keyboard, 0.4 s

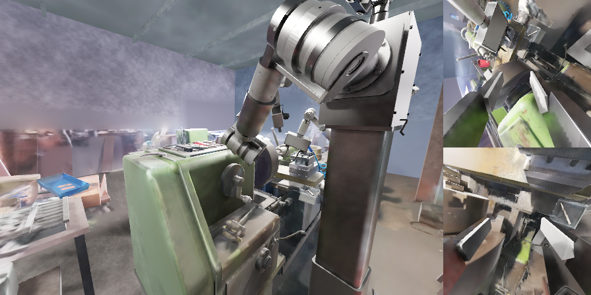R 493 262 1119, -15 92 37, 85 31 -43, 61. L 318 53 891, 37 74 56, -14 64 -76, 34. Camera 170, 0 18 98, 100 0 0

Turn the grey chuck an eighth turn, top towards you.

R> a49 r60 w49 k1 e7 j6
